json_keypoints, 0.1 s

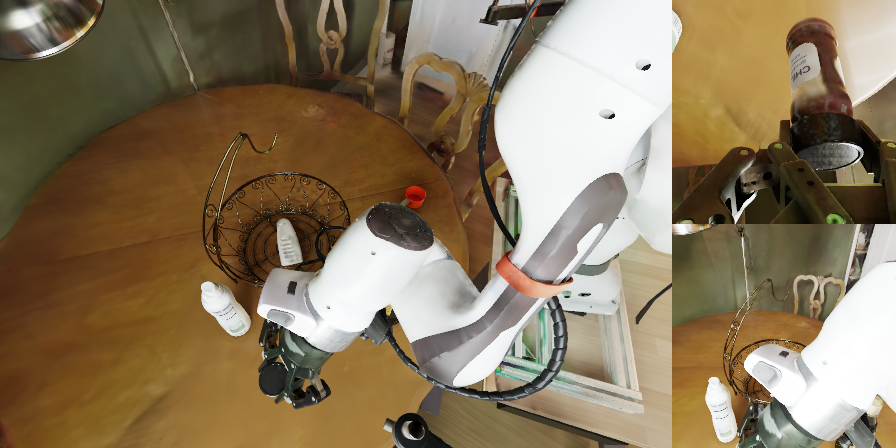R 477 422 171, 36 43 -83, -78 62 -2, 49. Camera 363 465 732, 16 -52 -84, -95 -30 0
{"arm": {"points": [434.1, 371.1, 271.4, 503.9, 400.6, 172.1, 449.7, 443.6, 170.9]}}

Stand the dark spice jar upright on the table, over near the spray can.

{"arm": {"points": [427.8, 404.8, 251.7, 480.8, 453.9, 154.8, 457.4, 470.6, 154.8]}}
